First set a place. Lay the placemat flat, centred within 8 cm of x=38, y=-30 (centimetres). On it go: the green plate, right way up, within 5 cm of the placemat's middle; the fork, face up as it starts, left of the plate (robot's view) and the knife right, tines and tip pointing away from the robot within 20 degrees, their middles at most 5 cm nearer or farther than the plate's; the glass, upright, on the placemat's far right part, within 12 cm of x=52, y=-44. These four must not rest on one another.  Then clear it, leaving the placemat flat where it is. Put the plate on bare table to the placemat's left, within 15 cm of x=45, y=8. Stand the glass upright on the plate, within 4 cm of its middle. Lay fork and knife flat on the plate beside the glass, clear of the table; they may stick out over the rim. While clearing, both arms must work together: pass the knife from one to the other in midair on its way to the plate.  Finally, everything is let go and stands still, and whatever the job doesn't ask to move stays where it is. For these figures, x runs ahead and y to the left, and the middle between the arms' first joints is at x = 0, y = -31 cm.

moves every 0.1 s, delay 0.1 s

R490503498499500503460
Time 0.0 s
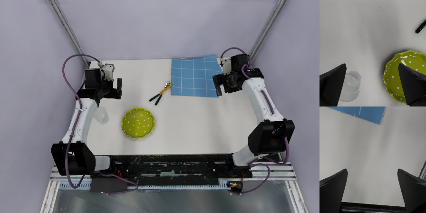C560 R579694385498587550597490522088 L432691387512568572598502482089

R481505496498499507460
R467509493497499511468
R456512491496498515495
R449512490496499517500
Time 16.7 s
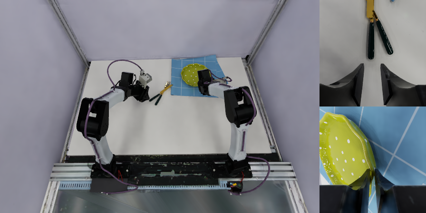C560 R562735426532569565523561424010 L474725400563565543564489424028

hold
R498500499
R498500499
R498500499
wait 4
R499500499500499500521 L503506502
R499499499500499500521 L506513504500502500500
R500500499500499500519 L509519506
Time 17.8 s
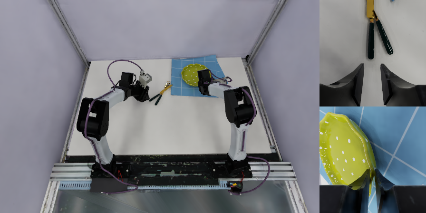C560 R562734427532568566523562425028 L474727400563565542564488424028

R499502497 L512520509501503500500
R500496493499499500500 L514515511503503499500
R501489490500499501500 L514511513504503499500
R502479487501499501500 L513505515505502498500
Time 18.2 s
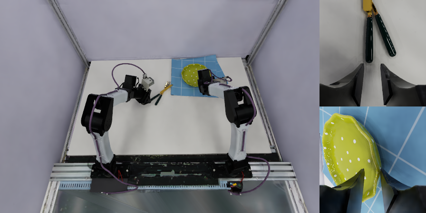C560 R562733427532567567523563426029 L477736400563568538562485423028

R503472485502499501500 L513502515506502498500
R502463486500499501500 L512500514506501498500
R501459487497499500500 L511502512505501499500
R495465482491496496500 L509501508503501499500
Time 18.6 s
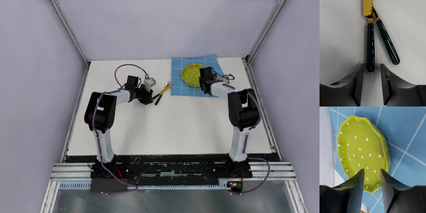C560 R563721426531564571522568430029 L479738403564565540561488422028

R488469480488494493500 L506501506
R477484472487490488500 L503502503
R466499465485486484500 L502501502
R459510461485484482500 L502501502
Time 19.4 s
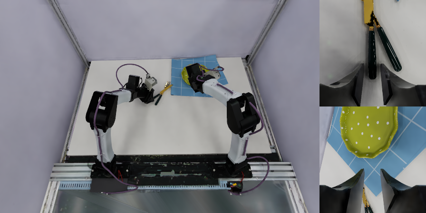C560 R543713415529565570549552430029 L481738404565564540560489421028

R467509469491490485500 L500501499500499501472
R471512471492494488500 L499501500500499501482
R476516473492497490500 L498501499500499501487
R489519480492499492500 L498501499499499500487
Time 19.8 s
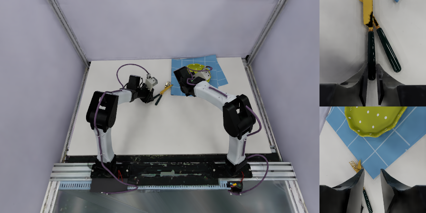C560 R530710408527564572560547435029 L481738404565564540560489421014

R499521486492501493500 L498501499500499501487
R506522490492502493500 L498501499
R507521492493502494500 L498501499
R506520493493501495500 L498494500501500500490
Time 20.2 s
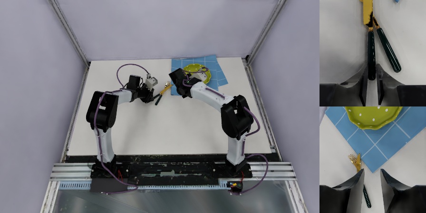C560 R529710407529564571561545435029 L481738404565564541560489421014

R505520492493501495500 L499487502503500499490
R505518493494500495500 L499479503504500499490
R503513495496500497500 L499471503505500499490
R501505497 L499471503505500499490
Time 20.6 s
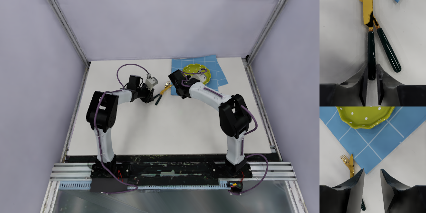C560 R530715405532567567562539432029 L481738404565565541561489421014

L499466503504500499490
L501463503503501498490
L501461503502501498490
L502459505503501498490
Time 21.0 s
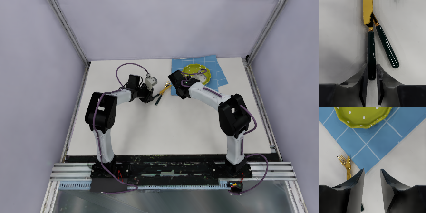C560 R530715405532567567562539432029 L480736403563567539561488422014

L503460507505501497490
L503462506505501497490
L503463505504501497490
L503463506504501497490
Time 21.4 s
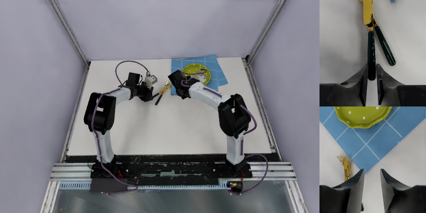C560 R530715405532567567562539432029 L480733403563568538562487422014

L503461506504501497490
L503462507505501497490
R499497501 L503466507506501497490
R499497501 L503469507506501497490
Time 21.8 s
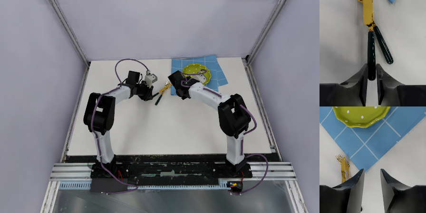C560 R530716404532567567562538432029 L480730403562569537562486423014

R500497501 L503470507506501497490
R500497501 L503470507506501497490
R500497501 L504470508507501497490
R500496501 L504472508507501497490
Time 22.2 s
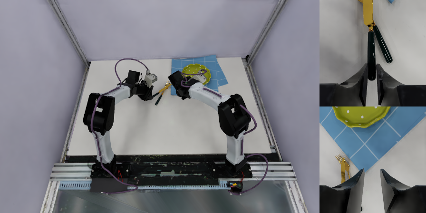C560 R530716405532567567562538432029 L480728403562568538562487423014

R500497501 L503479506505501497490
R500497501 L502491502502501498490
R500497501 L502501499
R500497500 L502506497
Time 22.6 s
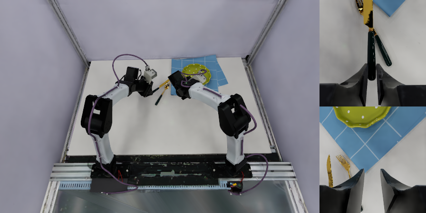C560 R530716405532567567562539432029 L481722405564565542561490422014

R500497500 L501506497
R500497500 L501506498
R500497500 L500506498
L500506498
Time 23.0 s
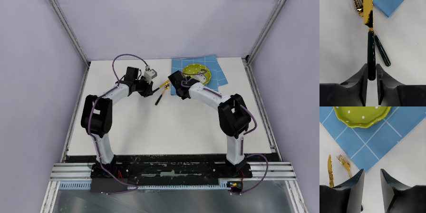C560 R530715405532567567562539432029 L481721405565564541561489421014

L500506499
L500506499
L499506499
L499506499
R491502498498498497500 L491504499
R483503495498495495500 L483501499
R471506492496492491500 L472498499
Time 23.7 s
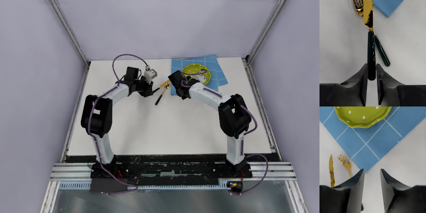C560 R529714404531566568563539433029 L481721404565564541560489421014

R462511490495490488500 L460495498
R460518488492488484500 L453491498
R462526486490488482500 L453487496
R466528484490489480500 L457481494
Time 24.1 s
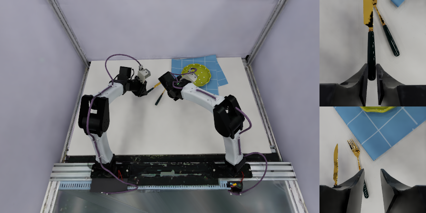C560 R515713402527565571572535440029 L469723405564566540563487423014

R468526485490489480500 L459475495502503500490
R468525485491489480500 L460471497504504500490
R468525484491489481500 L459468499505504500490
R470526484492491482500 L464469499505504500490
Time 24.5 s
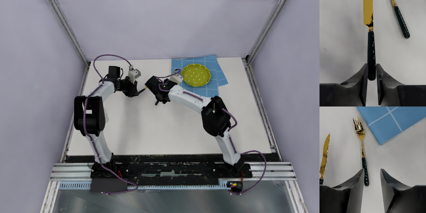C560 R501715398527564572582524448029 L456721405564566539563486423014

R474526484492493484500 L471472497504503500490
R483524487493495486500 L481475496503503499490
R489523488494498488500 L490478496503503499490
R493522490495500489500 L496480497503503499490
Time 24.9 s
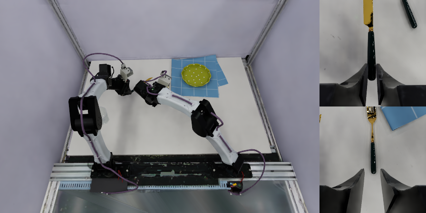C560 R491717395526565572587517453029 L449719405564566539562486423014

R493521492496500491500 L498481498504502499490
R494522491496501492500 L498481499504502500490
R499523491496501492500 L497481499504501500490
R501523495496501493500 L497481499504501500490
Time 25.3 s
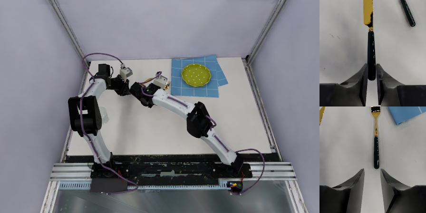C560 R487718394527565571587515454029 L449718404565566538561486422014

R504525498497501493500 L497482500503501499490
R503526500497501494500 L498486501
R502527501497501494500 L499494501
R501528502497501495500 L500502499
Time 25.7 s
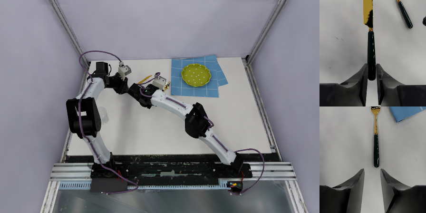C560 R487720393528565571588513454029 L448713405565564541560489421014

R502525501498501495500 L500505498
R504522500498501495500 L500504499
R504520499498501495500 L500504499
R504519499498501495500 L500504500
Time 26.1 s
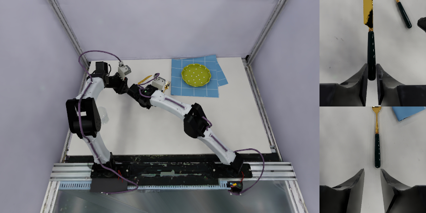C560 R486721394528565571588513454029 L448713404565564540560488421014

R504519500498501495500 L500504500
R504518499498501496500 L500504500
R503512499498500497500 L500503500
R503503499 L500503500
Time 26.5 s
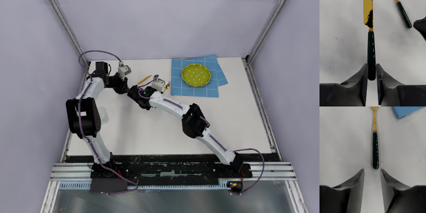C560 R487726394531565570588509453029 L448713404565564540560488421014

R502499499 L500503500
R502499499 L500503500
R502499500 L500503500
R502499500 L500503500
L500503500
L500503500
L500503500
R500498500 L500503500
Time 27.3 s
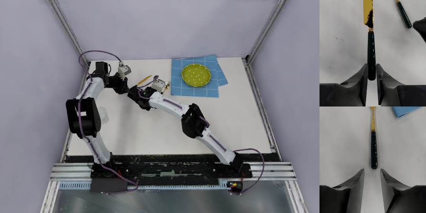C560 R487727393531565569588508453029 L448713404565564540560488421014

R500497500 L500503500
R499497500 L500503500
R500497501
R499496501
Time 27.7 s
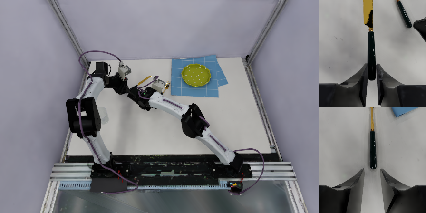C560 R487727393532565569588507453029 L448714404566564539560488421014

R499496501
R499496500
R500500503
R502503506
R504506511
R504507514
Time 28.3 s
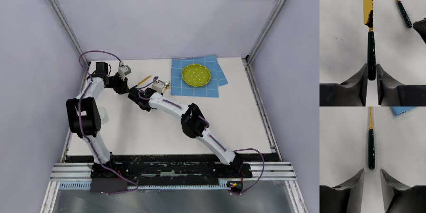C560 R488730393533565568588504453029 L448713404566564540560488421014

R505506518502499503500
R505506520503499504500
R503505520503499505500
R500505520503499505500
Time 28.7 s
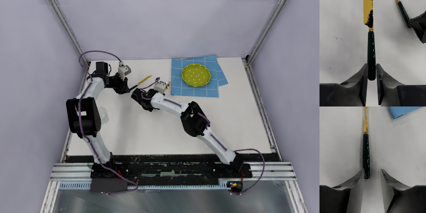C560 R492735396534565568589503454029 L448713404566564540560488421014

R497505518503499506500
R498508516501499505500
R498510513500499504500
R498510511500499503500
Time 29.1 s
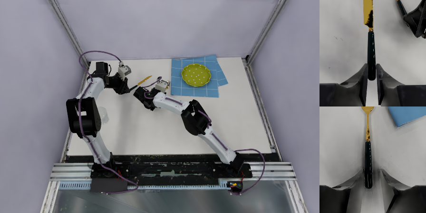C560 R493737401532564570589506454029 L448714404566564540560488421014

R497510508499499503500
R496510505499499503500
R496510502498499503500
R496511502498499502500
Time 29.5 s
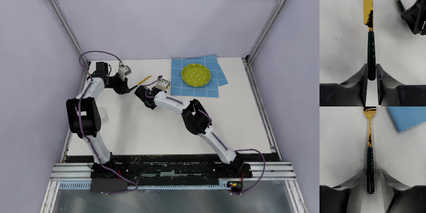C560 R493736402531563571589507454029 L448714404566564540560488421014

R497511501498499502500
R497510502498499502500
R497510501498500502500
R498509500
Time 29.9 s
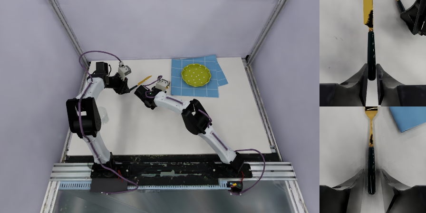C560 R492737403530564571589508455029 L448714404566564540560488421014

R499509500498500501470
R498508499499500501470
R499507500499500500481
R499506499499500500488
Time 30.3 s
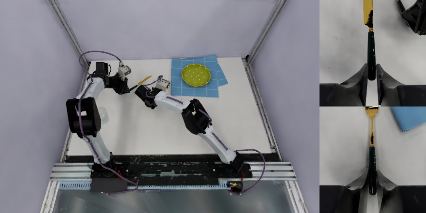C560 R492737403529564571589509455013 L448714404566564540560488421014

R500506499499500499488
R500506499499500500488
R499498499500500501490
R499491500501500502490
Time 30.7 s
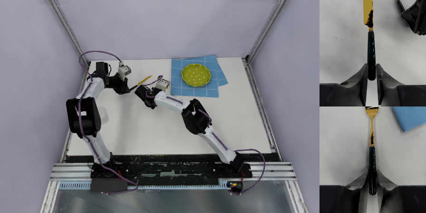C560 R492737403529564571589509455013 L448714404566564540560488421014

R498482500502500503490
R497474501503500504490
R499464499502500502490
R501455498500500501490
R502450496500500500490
R504451496500500499490
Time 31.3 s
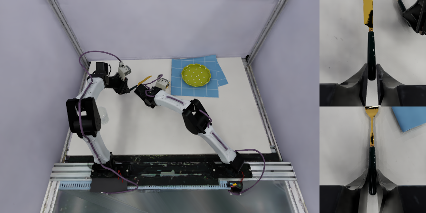C560 R491732403528565570589510455013 L448714404566564540560488421014

R507467495
R508477494
R506482496
R505484497
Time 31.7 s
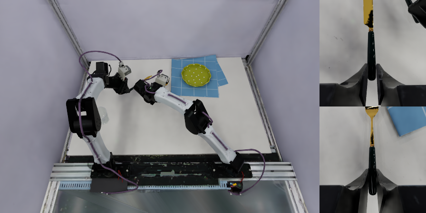C560 R492727402529566569589508455013 L448714404566564540560488421014

R503484499
R503483499
R502483500
R501483501503501501490
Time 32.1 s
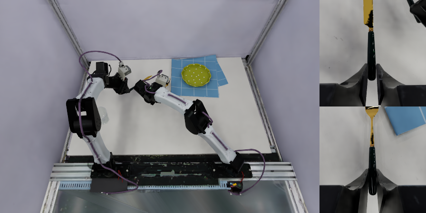C560 R492728402530567568589505455013 L448714404566564540560488421014

R500483502503501501490
R499484502504501502490
R499486502504501501490
R501491501
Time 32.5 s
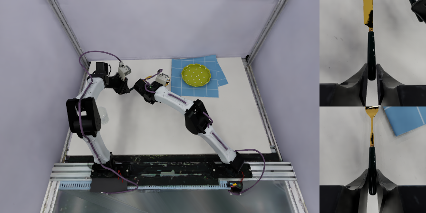C560 R492726402530566569589506455013 L448714404566564540560488421014

R502493502
R502494502
R501496501
hold
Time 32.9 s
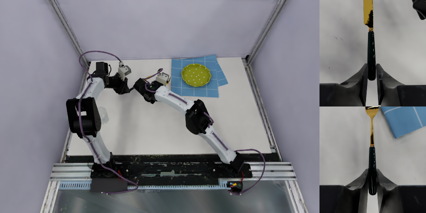C560 R493723403530565570589508454013 L448714404566564540560488421014

R500504500
R500505499
R500505499
R499504500
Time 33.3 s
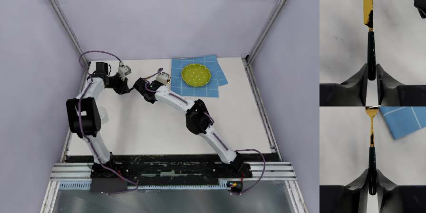C560 R493723402531564570589508454013 L448714404566564540560488421014

R499503500
R498501501
R498501501
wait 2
R501501504499498500490
R504500507499496500490
R509500511499493499490
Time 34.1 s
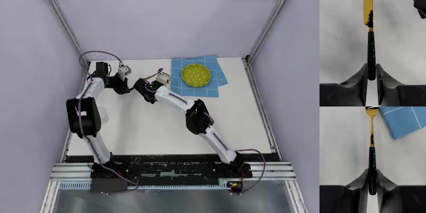C560 R493723403530564571589508455013 L448714404566564540560488421014

R514499514498491498490
R517493520499488499490
R515488525500486501490
R515488527499484500490
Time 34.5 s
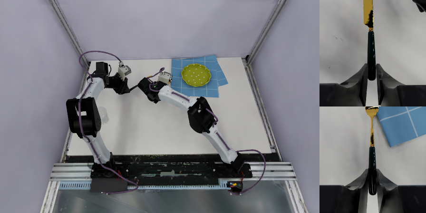C560 R500725407529564571592503460013 L448714404566564540560488421014

R513489529499482500490
R514491532499479500490
R518494532498477498490
R519492534498476498490
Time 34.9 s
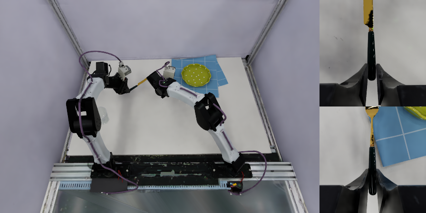C560 R507724415522564573596500472013 L448714404566564540560488421014

R517489536499476499490
R516488535500478500490
R515489533500479500490
R515492532500483501490
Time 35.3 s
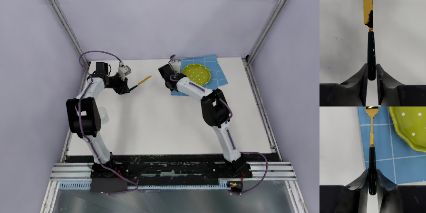C560 R517723426513565574599497485013 L448714404566564540560488421014

R515495531500487502490
R507505525501490503490
R499514521502491503490
R491519513501492503490
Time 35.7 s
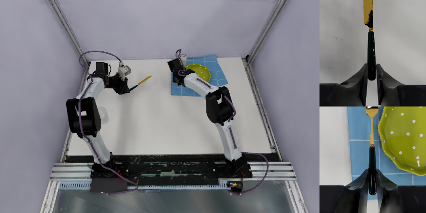C560 R525722433510565575599497490013 L448714404566564540560488421014

R489529508500492502490
R489537503498493502490
R491542501497493501490
R491538500496494501490
